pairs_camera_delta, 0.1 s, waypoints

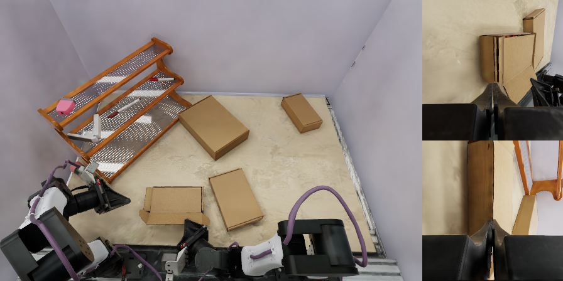R -80 270 767, -73 -32 60, 0 -88 -47, 1. L -286 198 796, 69 -15 71, 59 -45 -67, 0. Camera 856, 0 -56 -83

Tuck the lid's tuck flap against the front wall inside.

R: position x=+2 y=-19 z=-16 rotation rx=-12.4 ry=+1.0 rz=-1.6 grip=-1 | L: position x=+0 y=+0 z=+1 rotation rx=-0.1 ry=+0.1 rz=+0.0
